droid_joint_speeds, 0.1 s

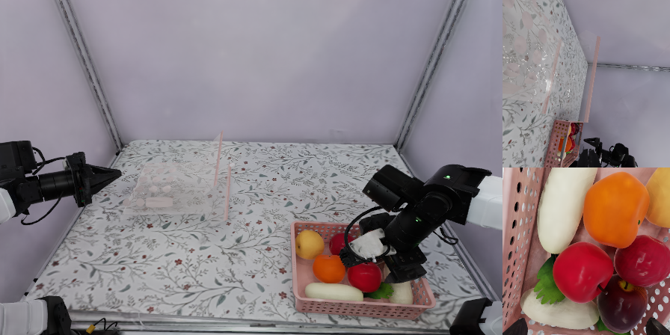R joints 42 67 52 -65 0 -64, 150 -257 130, 13 12 -98, 95 27 15, 88. L joints 19 64 40 -12 65 -58, 303 341 239, 61 -75 -25, 18 -18 97, 0. Camera -181 6 668, 76 2 -64, 2 -100 -1

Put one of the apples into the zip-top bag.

[-0.01, 0.51, -0.18, 0.29, -0.01, -0.01, 0.01, 0.00, 0.00, 0.00, 0.00, 0.00, 0.00, 1.00]
